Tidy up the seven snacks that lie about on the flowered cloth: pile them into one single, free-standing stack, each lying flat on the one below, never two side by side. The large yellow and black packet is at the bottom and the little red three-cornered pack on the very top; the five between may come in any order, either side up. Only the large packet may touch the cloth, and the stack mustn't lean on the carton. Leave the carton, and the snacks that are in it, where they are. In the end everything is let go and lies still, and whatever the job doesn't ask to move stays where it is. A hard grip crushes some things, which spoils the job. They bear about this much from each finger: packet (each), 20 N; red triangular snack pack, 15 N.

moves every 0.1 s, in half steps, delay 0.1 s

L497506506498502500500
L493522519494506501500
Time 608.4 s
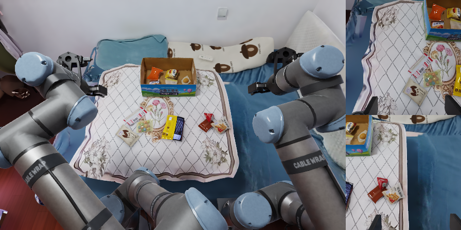C556 R587643374501589546600498501088 L424643371500588547600498504087

L487546540485516504500
L482580568477524506500
L484616595468536511500
L491652620461544514500
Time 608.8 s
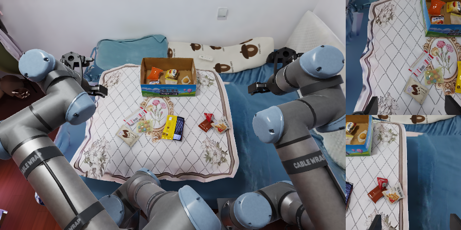C556 R587643374501589546600498501088 L423648375502591542600499498087

L510690640456552519500
L532722652453560522500
L534680620462548520500
L555698617462550522500
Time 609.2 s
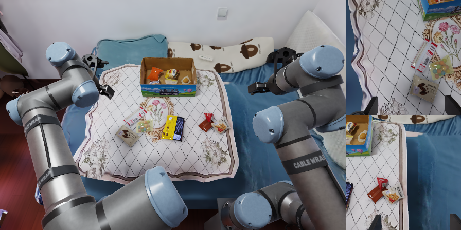C556 R587643374501589546600498501088 L423669391502597525597503478087

L574712610463552524500
L563670584470542519500
L579686581470546521500
L589690570472546523500
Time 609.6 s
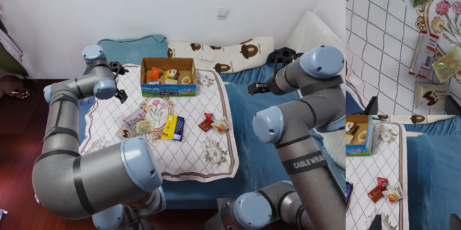C556 R587643374501589546600498501088 L431695405496600509590507456087

L595694561472546523500
L591680548476542522500
L575642535480534519500
L551596521488522512500
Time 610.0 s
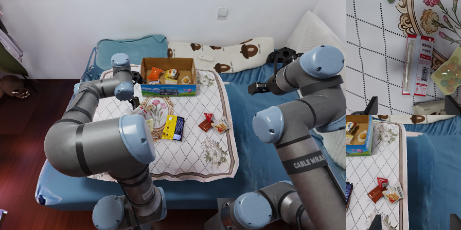C556 R587643374501589546600498501088 L441714411489599500580509441087

L530556513493514507500
L515528507497508504500
L507512505
L504506503
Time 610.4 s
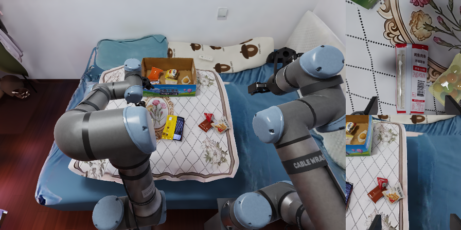C556 R587643374501589546600498501088 L445723413485599497576509435087

hold
hold
hold
hold
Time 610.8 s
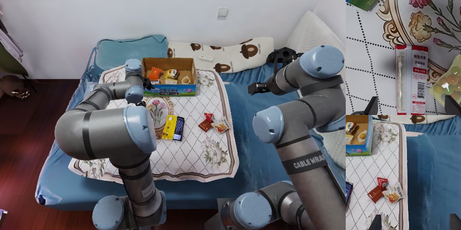C556 R587643374501589546600498501088 L446724413485599497575510434087

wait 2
L496534499498498500500
L489602494496498501500
L486634489494498501500
L488618490
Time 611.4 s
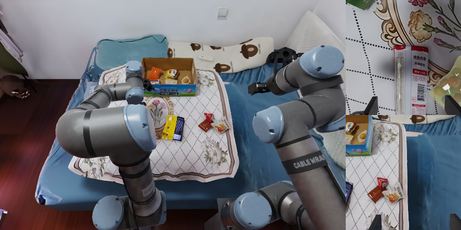C556 R587643374501589546600498501088 L446728413485599496575509434087

L491584492
L495548495
L496524497
L498512500
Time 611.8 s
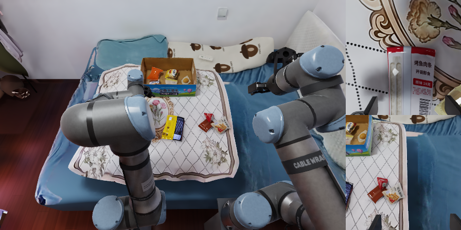C556 R587643374501589546600498501088 L444740412484599494575508435087

L498504500
hold
hold
hold
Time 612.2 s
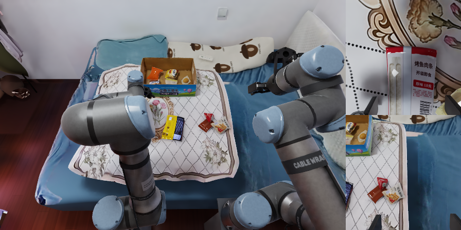C556 R587643374501589546600498501088 L444741412484599494575508435087

L500500500500500500479
L500502500500500500479
L500502500500500500479
hold
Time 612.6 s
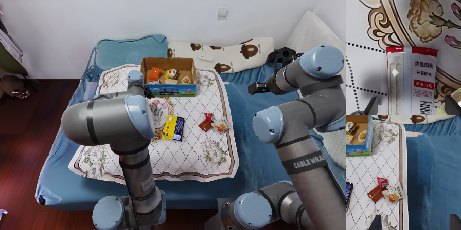C556 R587643374501589546600498501088 L444741412484599494575508435083

L500504500500500500488
hold
hold
L500504500
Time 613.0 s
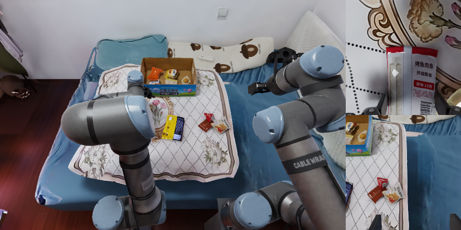C556 R587643374501589546600498501088 L444742412484599494575508435066

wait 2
L498502500
hold
L500500500
hold
L500498500
L502496500
L502494500
L504492501
L504492501
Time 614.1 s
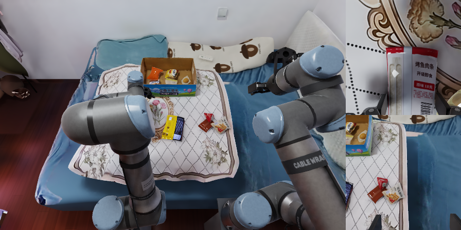C556 R587643374501589546600498501088 L444742412484599494575508435066

L504492503
L502492502
L500496502
L498498502
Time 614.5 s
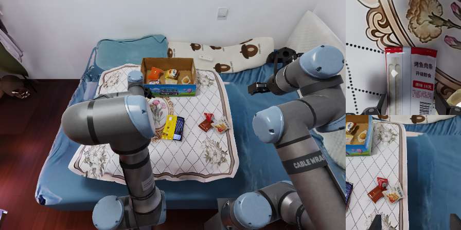C556 R587643374501589546600498501088 L444742412484599494575508435066

hold
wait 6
L500498500500500500492
L500498500500500500492
L500498500500500500492
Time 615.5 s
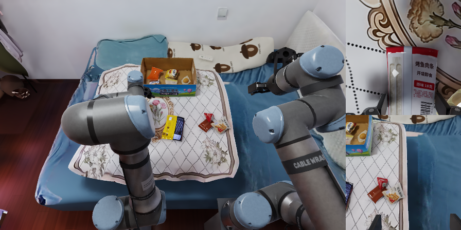C556 R587643374501589546600498501088 L444742412484599494575508435066

hold
hold
hold
hold
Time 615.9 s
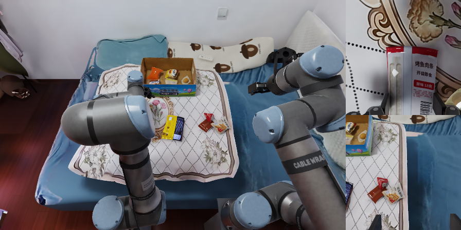C556 R587643374501589546600498501088 L444741412484599494575508435059

L502490500
L504480501
L514458498501516496500
L523440498501532492500
L546416492502546490500
L563400487502556488500
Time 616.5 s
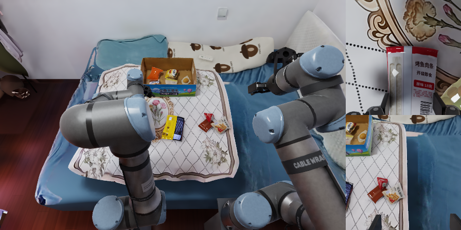C556 R587643374501589546600498501088 L445737412485599495572507431059

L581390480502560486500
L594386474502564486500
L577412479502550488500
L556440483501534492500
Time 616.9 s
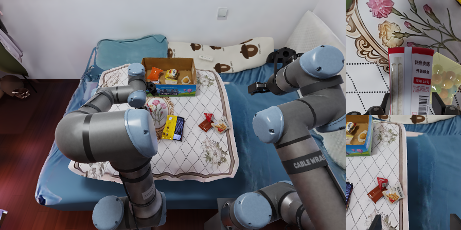C556 R587643374501589546600498501088 L454725410490599499554504416058

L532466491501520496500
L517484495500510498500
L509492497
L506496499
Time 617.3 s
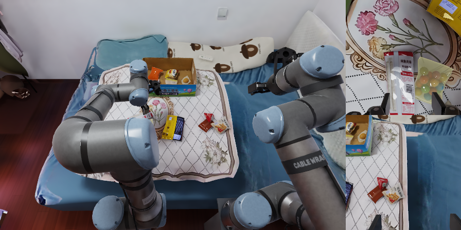C556 R587643374501589546600498501088 L459719408492600500544504410058

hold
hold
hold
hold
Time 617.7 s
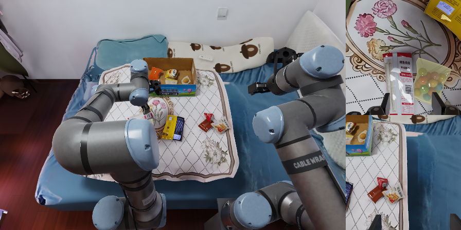C556 R587643374501589546600498501088 L459719408492600500543504410058

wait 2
L491502492500508502529
L483504483499518504529
L477506472499526506529
L478506474499524506529
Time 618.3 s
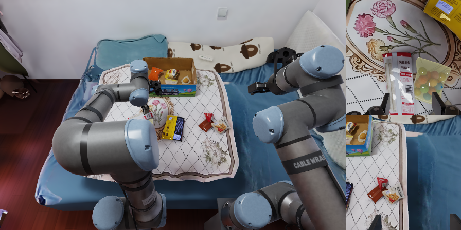C556 R587643374501589546600498501088 L459719407492600500541504409063

L475506469499528506520
L475506467497530508506
L472506465497532508500
L477504470497526508500
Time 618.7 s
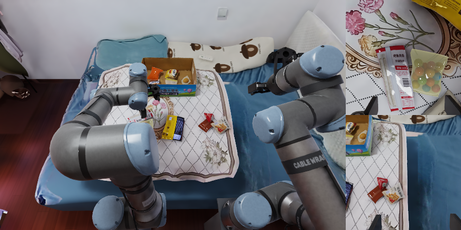C556 R587643374501589546600498501088 L456720404489599501530504405087

L475504469497528508500
L475506467499530508500
L472506465499534508500
L477506470499528506500
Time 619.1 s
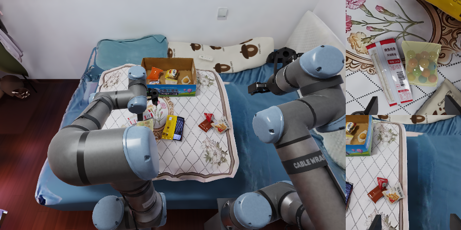C556 R587643374501589546600498501088 L453720400486599501518504402087

L475506467497528508500
L475506467497530508500
L474506465497532508500
L477504470497528506500
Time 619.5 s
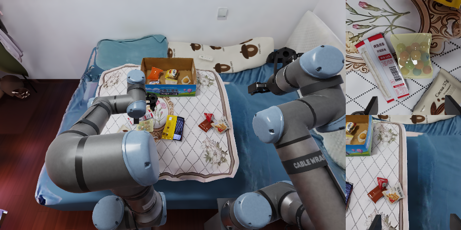C556 R587643374501589546600498501088 L450721397484599502505503400087

L475504469497528508500
L475506467497530508500
L472506465499534508500
L477506470499528506500
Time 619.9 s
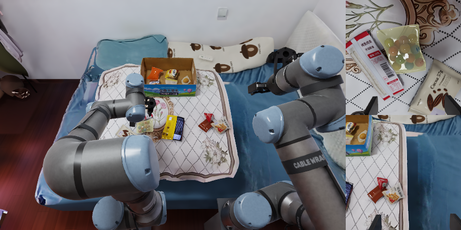C556 R587643374501589546600498501088 L448721393481598503493502400087

L477506470499528508500
L477506470497528508500
L477506470497528508500
L477504470497528508500
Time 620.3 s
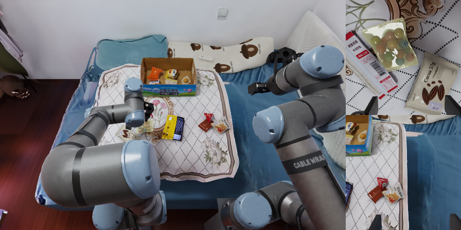C556 R587643374501589546600498501088 L445722390479598505481501402087

L479504470497526506500
L478504472499524506500
L480504474499522506500
L482504477499520506500
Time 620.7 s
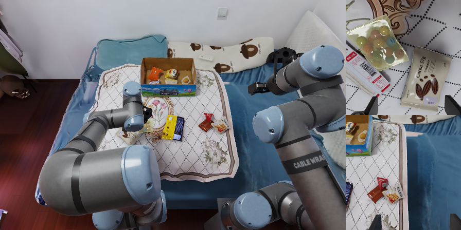C556 R587643374501589546600498501088 L443722386477597507470500405087

L483504479499518504500
L485504481497518504500
L489504484497514504500
L489504484497514504500
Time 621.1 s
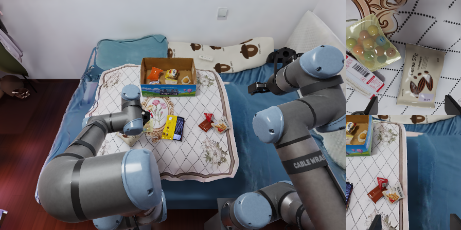C556 R587643374501589546600498501088 L441723384476597508463499407087

L490504486499512504500
L490502486499512504500
L490502488500510502500
L492502488500510502500
